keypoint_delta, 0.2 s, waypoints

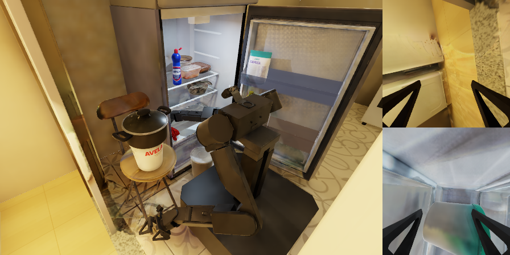R -241 790 1300, -91 26 33, -25 -96 10, 99. L -201 926 462, -82 50 -27, 48 86 16, 99. Camera 1224, 0 56 83, 100 0 0

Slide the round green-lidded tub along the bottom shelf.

R487502517504505505502496507 L500500500502504501498496499
